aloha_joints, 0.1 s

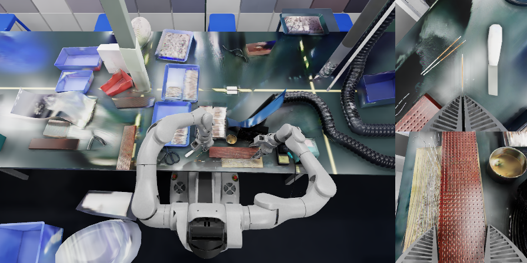R joints -44 -78 -52 -98 18 -12 73, 450 -300 26, 1 43 -90, 100 -3 0, 76. L joints -22 3 131 -74 41 -58 -16, 469 4 24, 1 0 -100, 73 68 1, 0. Camera -110 17 1393, 46 2 -89, 1 -100 -2
[-0.390, 0.058, 2.282, -1.296, 0.715, -1.008, -0.273, 0.00, -0.775, -1.365, -0.905, -1.713, 0.312, -0.215, 1.269, 0.63]

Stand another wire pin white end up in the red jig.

[-0.418, 0.065, 2.274, -1.308, 0.700, -1.025, -0.275, 0.00, -0.775, -1.365, -0.905, -1.713, 0.312, -0.215, 1.269, 0.60]
